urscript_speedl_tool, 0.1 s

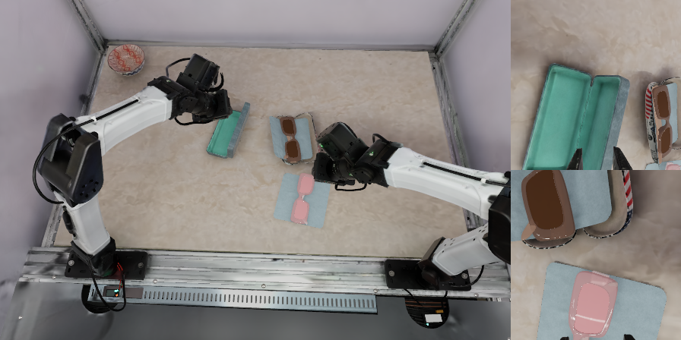R 158 835 383, -27 90 34, 95 30 -4, 29. L -92 803 552, 39 83 39, 91 -41 -5, 20. Camera 932, -1 91 42, 100 1 0

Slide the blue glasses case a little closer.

speedl(in_tool([-0.164, 0.086, -0.014, -0.28, 0.24, 0.17]), a=5) # right
rq_move(173) # right
speedl(in_tool([-0.038, -0.156, 0.091, -0.03, -0.11, 0.27]), a=5) # left
rq_move(201) # left
